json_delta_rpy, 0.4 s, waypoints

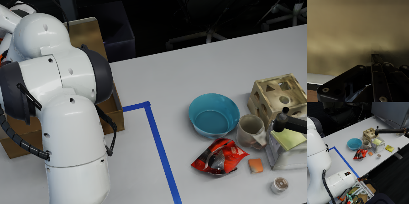R 814 67 207, 52 -21 -83, 13 98 -17, 0. Camera -249 -48 1129, 59 -18 -79, -29 -96 0

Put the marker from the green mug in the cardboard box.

{"arm": {"position": {"x": -151.4, "y": -7.3, "z": 26.9}, "rotation": {"roll": 0.3, "pitch": 5.5, "yaw": 6.3}, "grip": 0.35}}
